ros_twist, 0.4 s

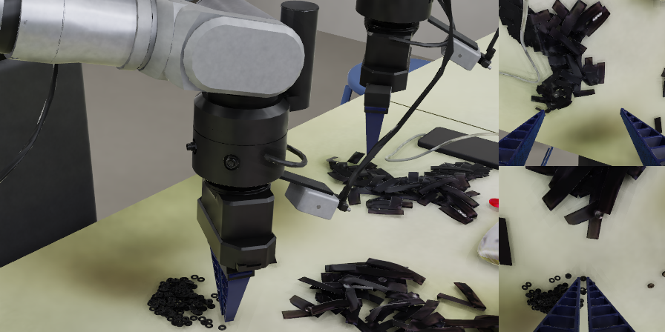R 353 -39 12, 0 0 -100, 86 -50 0, 10. L 314 276 94, 0 0 -100, 49 -87 0, 102. Camera 829 -537 525, -60 66 -45, 74 67 0

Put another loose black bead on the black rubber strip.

right_twist: {linear: {x: -0.001, y: 0.002, z: 0.012}, angular: {x: 0.01, y: 0.00, z: 0.00}}
right_gripper: {position: 0.005}
left_twist: {linear: {x: 0.000, y: 0.000, z: 0.000}, angular: {x: 0.00, y: 0.00, z: 0.00}}
left_gripper: {position: 0.103}
